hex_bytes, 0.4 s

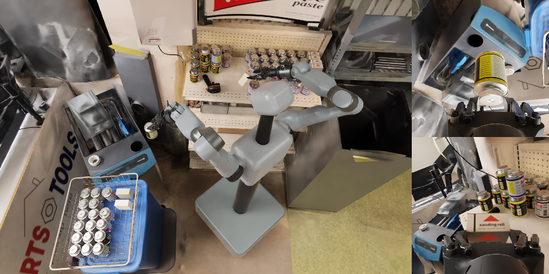R 269 1302 1221, -84 44 30, 44 26 86, 75. L -325 1364 892, -66 72 20, -30 -1 -95, 45. Camera 1503, 0 86 51, 100 0 0

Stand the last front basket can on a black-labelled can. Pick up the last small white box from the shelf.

8057FE8027FB8008079F87F554372190B7F7937FFF
